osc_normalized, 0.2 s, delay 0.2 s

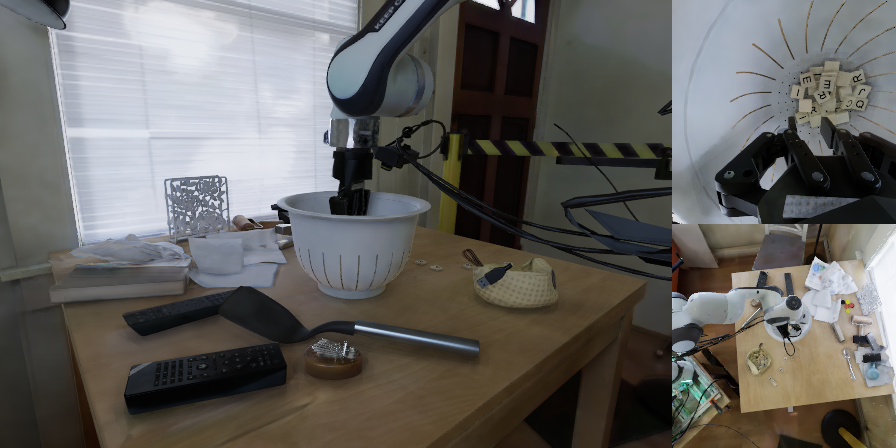R 657 -240 81, 2 0 -100, 17 98 0, 35. Camera 503 455 275, 24 -94 -23, -97 -25 1

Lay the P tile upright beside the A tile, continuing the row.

[-0.088, -0.050, 0.143, 0.007, 0.001, 0.114, 0.20]
